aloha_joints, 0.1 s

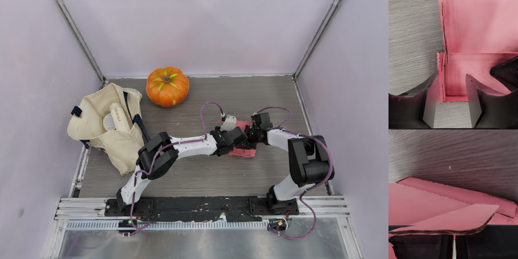R joints 8 91 40 -12 -21 31, 286 -188 17, 36 41 -84, -22 -84 -50, 0. L joints -63 125 92 -26 -34 -44, 290 -112 47, 69 -12 -72, -18 -98 0, 40. Camera -168 12 962, 50 1 -87, -1 -100 -2
[-1.101, 2.180, 1.604, -0.462, -0.598, -0.760, 0.46, 0.140, 1.589, 0.692, -0.212, -0.362, 0.549, 0.00]

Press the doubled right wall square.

[-1.107, 2.208, 1.612, -0.461, -0.600, -0.761, 0.46, 0.137, 1.604, 0.692, -0.247, -0.334, 0.541, 0.00]
